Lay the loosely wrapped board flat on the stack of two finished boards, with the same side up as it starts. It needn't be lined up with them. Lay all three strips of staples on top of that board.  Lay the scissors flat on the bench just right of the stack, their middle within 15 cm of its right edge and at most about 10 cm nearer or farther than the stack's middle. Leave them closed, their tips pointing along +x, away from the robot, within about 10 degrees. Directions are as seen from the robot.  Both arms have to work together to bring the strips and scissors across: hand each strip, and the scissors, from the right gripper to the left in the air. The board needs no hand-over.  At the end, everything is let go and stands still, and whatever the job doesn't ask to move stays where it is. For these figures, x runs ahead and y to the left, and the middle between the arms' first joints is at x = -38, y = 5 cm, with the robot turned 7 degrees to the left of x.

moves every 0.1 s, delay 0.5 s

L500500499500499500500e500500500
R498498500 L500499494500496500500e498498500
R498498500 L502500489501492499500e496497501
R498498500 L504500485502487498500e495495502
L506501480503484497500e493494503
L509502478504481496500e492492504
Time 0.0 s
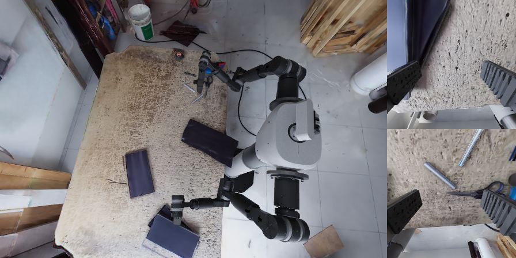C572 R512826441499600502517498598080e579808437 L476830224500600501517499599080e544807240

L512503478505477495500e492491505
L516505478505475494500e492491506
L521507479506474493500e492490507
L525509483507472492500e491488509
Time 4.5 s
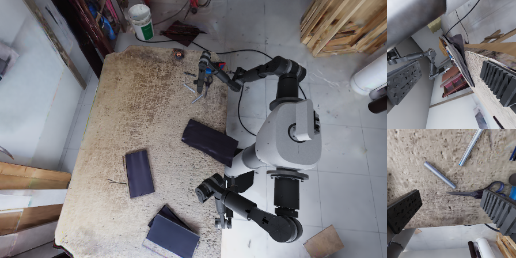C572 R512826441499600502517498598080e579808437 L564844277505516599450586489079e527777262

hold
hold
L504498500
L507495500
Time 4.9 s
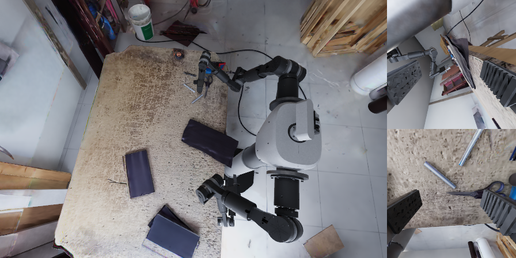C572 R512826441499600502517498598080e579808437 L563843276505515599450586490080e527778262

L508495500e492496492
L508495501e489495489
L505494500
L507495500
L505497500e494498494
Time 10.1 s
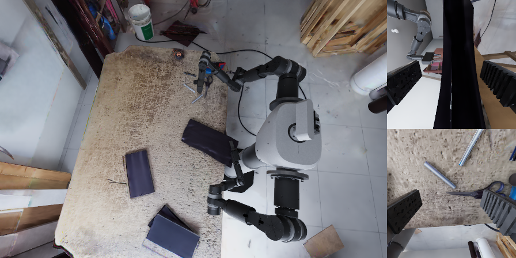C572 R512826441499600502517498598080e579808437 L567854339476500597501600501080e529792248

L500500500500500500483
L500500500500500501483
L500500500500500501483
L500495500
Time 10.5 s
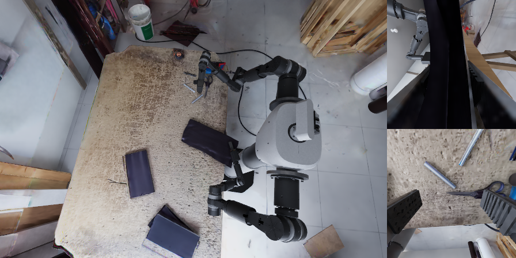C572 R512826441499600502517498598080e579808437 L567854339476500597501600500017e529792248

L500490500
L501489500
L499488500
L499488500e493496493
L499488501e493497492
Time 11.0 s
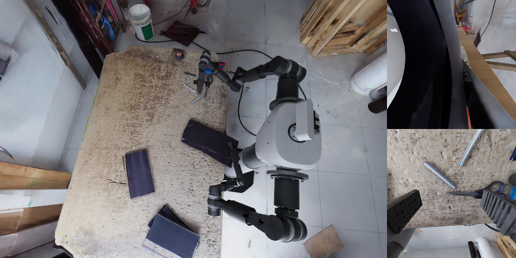C572 R512826441499600502517498598080e579808437 L567854338476500597501600500017e528792248

L498488500
L499488500
L500493500
L500498500
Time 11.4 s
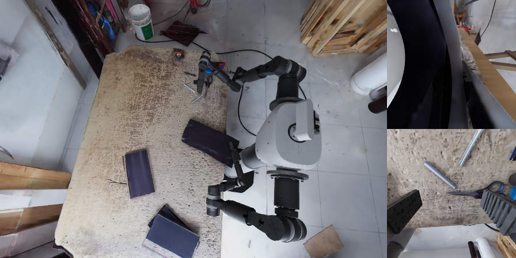C572 R512826441499600502517498598080e579808437 L568849339476500597501600500017e526790247

hold
hold
L497498485500500499490e495498492
L490490444501500497490e483493470
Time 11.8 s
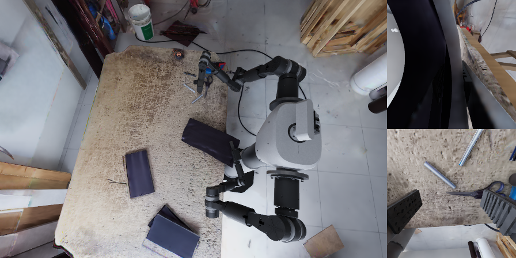C572 R512826441499600502517498598080e579808437 L567845338476500597501600500017e524789245

L480479399502497495490e472485445
L469465375502493492490e468477428
L464452375502489489490e471470423
L464450396502487490490e479470433
L476467435501490494490e489479455
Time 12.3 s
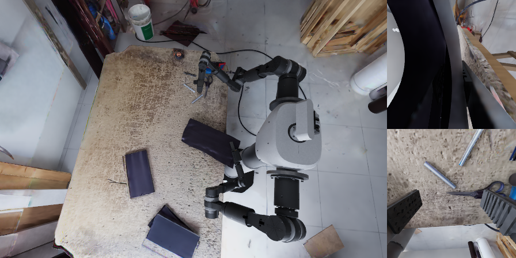C572 R512826441499600502517498598080e579808437 L566842329476499597503600502017e520786238

L489488474500495498490e496491481
L497498495
hold
hold
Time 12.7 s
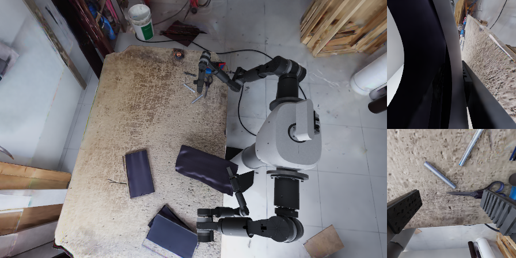C572 R512826441499600502517498598080e579808437 L553822279462498593517598509017e510778215

hold
L493505491499499501490e499498493
L474517468498495502490e499493474
L451529437497491504490e501487450
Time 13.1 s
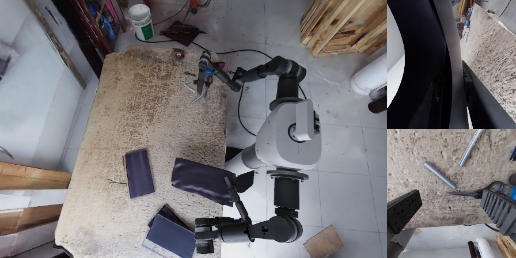C572 R512826441499600502517498598080e579808437 L550819273458498591518598510017e508774204

L436532408495488506490e505480432
L432525386493487508490e511474423
L438514375493488509490e517470423
L450502379493490508490e521470431
L466494401494492506490e520473447
L481493437495495504490e514482467
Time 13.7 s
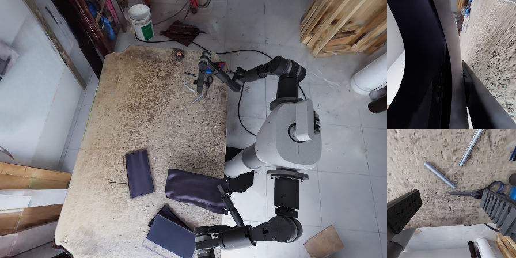C572 R512826441499600502517498598080e579808437 L532829250448499586514599509017e510769189

L494496474498498501490e506492487
L499499494
hold
hold
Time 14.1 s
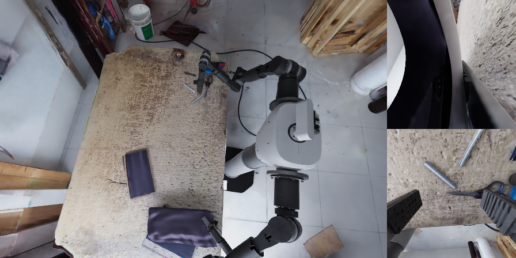C572 R512826441499600502517498598080e579808437 L510832202436500577503600502017e515760164

hold
hold
L500502500
L500505501500500498490
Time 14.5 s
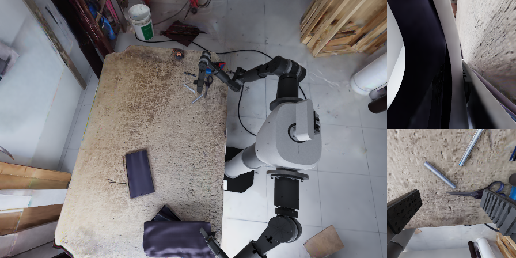C572 R512826441499600502517498598080e579808437 L508831195435501576502600500017e517756158

L500504501
L500504500500500498490
L500505500501500498490
L500504500
L501504500500500498490
L501504500
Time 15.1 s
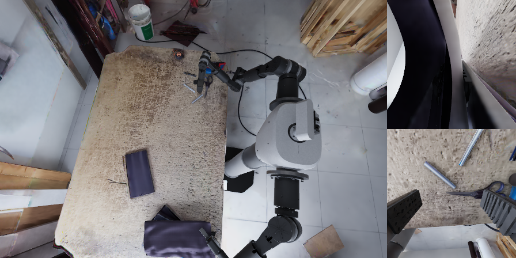C572 R512826441499600502517498598080e579808437 L508832196435502576504600501017e517757158

L500503500501500498490
L500503500
L500503500498500499516
L500503500497500499516
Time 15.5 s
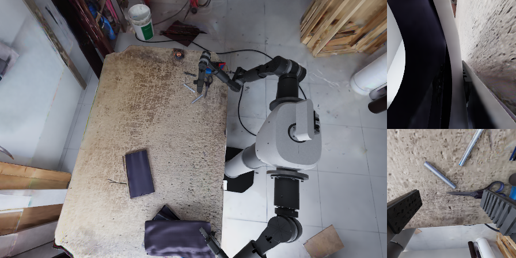C572 R512826441499600502517498598080e579808437 L508834196435503576507600501017e518758158

L499501500499500499508
L500502500498500498513
L500503500496500497514
L499502500496500497500
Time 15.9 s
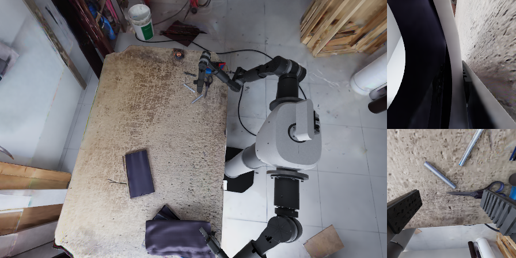C572 R512826441499600502517498598080e579808437 L508835196436505576508600500024e518758158

L499501500
L500501500498500498515
L500503500496500498515
L499502499496500498500
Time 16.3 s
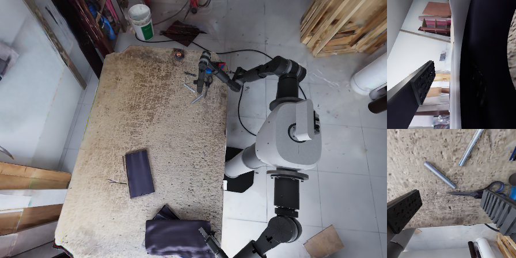C572 R512826441499600502517498598080e579808437 L508837196436510576510599495047e517756159

L500501500497500498500
L500501500496500498518
L500502500495500497518
L499501500496500497500
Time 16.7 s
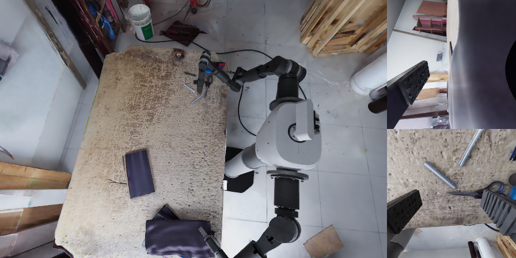C572 R512826441499600502517498598080e579808437 L508838196436516575512599490062e516753159

L499501500497500497500
hold
hold
hold
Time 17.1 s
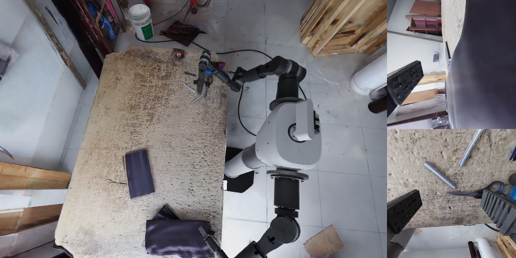C572 R512826441499600502517498598080e579808437 L508839196437523574515597483080e514749159

hold
L516493480e508500488
L546478445e524498468
L552475438e528496464
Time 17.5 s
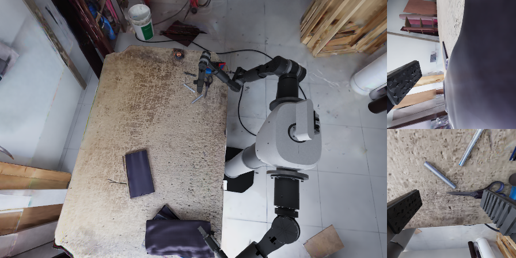C572 R512826441499600502517498598080e579808437 L508839195437526574517597480080e514746159

L528489466e516498480
L506498491
hold
hold
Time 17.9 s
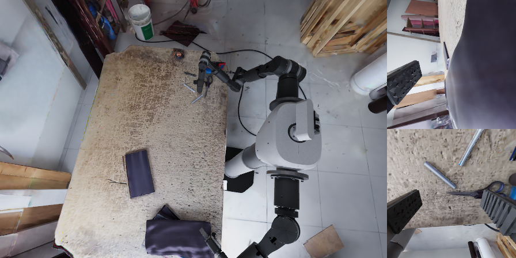C572 R512826441499600502517498598080e579808437 L516833186438524575516597482080e516746155

hold
R497501501e499499502
R487505502500501500500e496495508
R475509503500502501500e492489515
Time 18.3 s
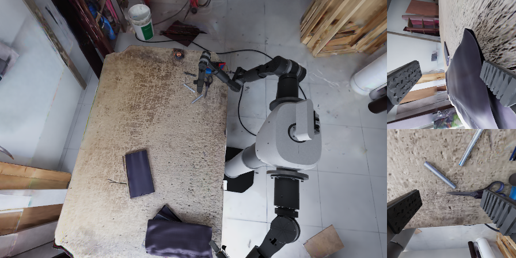C572 R512826441499600502517498598080e578808437 L524830177438526574518597481080e522745148

R467513505499504500500e489483522
R463518508499507499500e486478527
R463522514499510499500e486474530
R468525521499513499500e488472532
R474526528500516498500e489470532
R480525535501518497500e490469531
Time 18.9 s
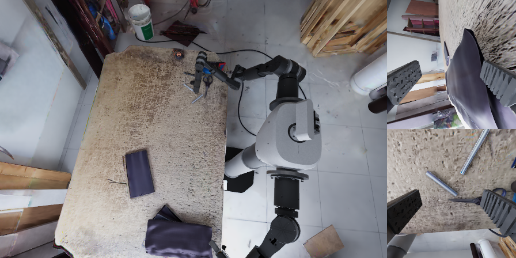C572 R502830441498600501522500598080e576804442 L524830177438526574518597481080e522745148

R486522540501518498500e493471528
R492518540501517499500e496475524
R496513534501514499500e498480518
R499507523501509499500e498488511
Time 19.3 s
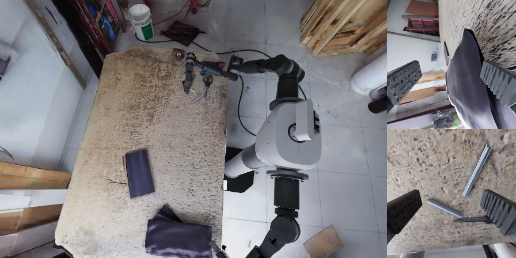C572 R487842448499600499541502591080e571793454 L524831177438526574518597481080e522745148

R500502509500503500500e499495504
hold
hold
hold
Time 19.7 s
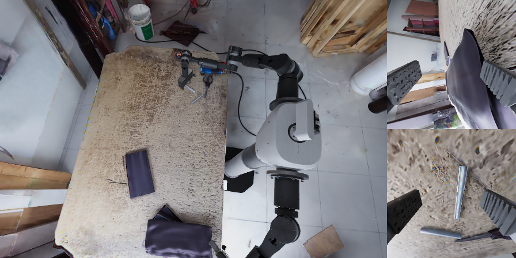C572 R483850463500600500562500578080e569784464 L524831177438526574518597481080e522745148

hold
R499502501500500500485
R499504502500499500485
R499505501500499500481
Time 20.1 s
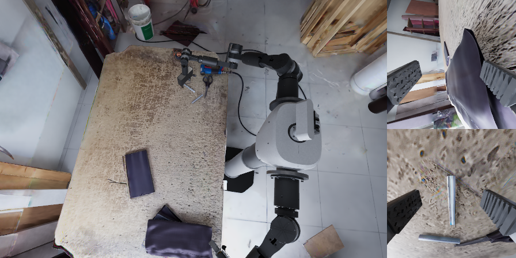C572 R483851465500600500565500576080e569782466 L524831177438526574518597481080e522745148

R498505501500499500485
R498505500500498500481
R499505500500499500485
R499507500500499499487
R499508500500499499490
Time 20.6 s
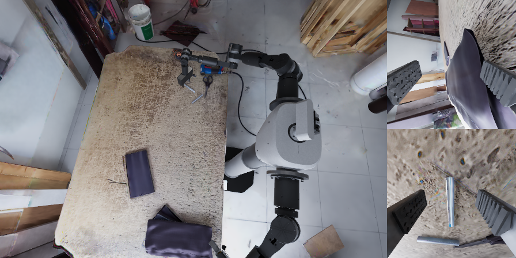C572 R483852466500600500564500576057e568782466 L524831177438526574518597481080e522745148

R499509499
R500509499
R501506499
R500505500
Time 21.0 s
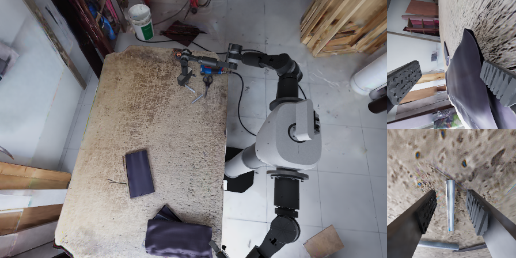C572 R482855466501600500563500578034e568782465 L524831177438526574518597481080e522745148

R500506500
R500503499500500500470
R500501499500500500470
R500500500500500500487
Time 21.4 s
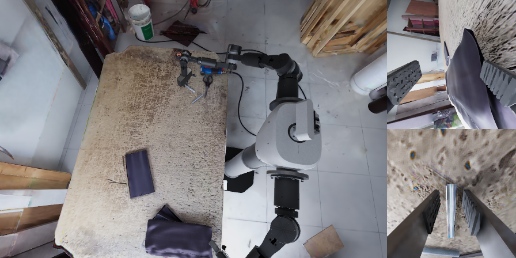C572 R481857466501600500563500578030e567782464 L524831177438526574518597481080e522745148

R500500500500500500488
R500500499500500500488
R500500499500500500488
R500496500
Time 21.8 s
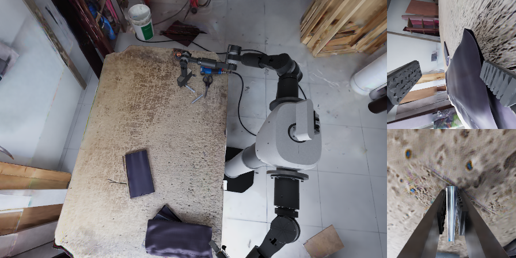C572 R481858466501600500563500578012e567782463 L524831177438526574518597481080e522745148

R500491500
R500488500
R500488501
R500489501
R499489501
R499493501
R499498500
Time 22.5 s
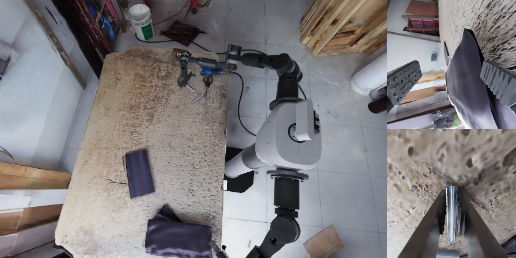C572 R482856466501600500562499578012e567782464 L524831177438526574518597481080e522745148

R500500500
hold
R500499499e501501500
R499500494500502500490e499501498
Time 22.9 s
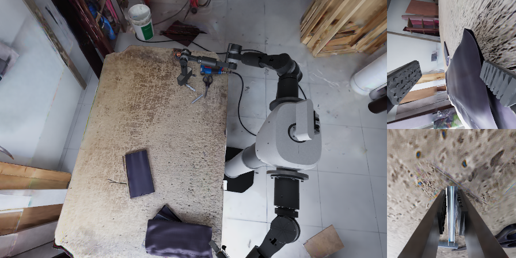C572 R482853466501600500562499578012e567781465 L524831177438526574518597481080e522745148

R497501486500503500490e498502495
R496502479500504500490e496503491
R495502473500506500490e494504488
R494501467500507500490e493505485
R494501461500508500490e492505483
